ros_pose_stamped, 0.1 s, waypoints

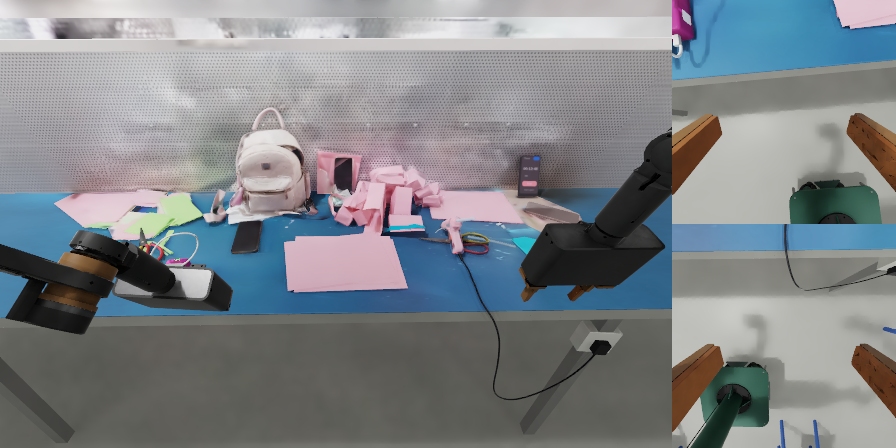R 609 -356 207, 20 0 -98, 2 -100 0, 72. L 634 250 150, 48 -3 -87, -6 -100 0, 72. Base. Head 0 36. Camera 230 1 610, 82 1 -57, 1 -100 0
right_pose: {position: {x: 0.6094, y: -0.3559, z: 0.2072}, orientation: {x: -0.995, y: -0.009, z: -0.102, w: 0.001}}
right_gripper: {position: 0.0720}
left_pose: {position: {x: 0.6336, y: 0.2502, z: 0.1496}, orientation: {x: 0.968, y: -0.030, z: 0.251, w: 0.010}}
left_gripper: {position: 0.0719}
base: {forward: 0.0000, left: 0.0000, turn_left: 0.000}
head: {pan: 0.000, tilt: 0.634}

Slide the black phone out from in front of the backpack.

right_pose: {position: {x: 0.6095, y: -0.3556, z: 0.2071}, orientation: {x: -0.995, y: -0.010, z: -0.103, w: 0.003}}
left_pose: {position: {x: 0.6332, y: 0.2495, z: 0.1498}, orientation: {x: 0.967, y: -0.035, z: 0.251, w: 0.014}}
base: {forward: 0.0199, left: -0.0025, turn_left: 0.004}
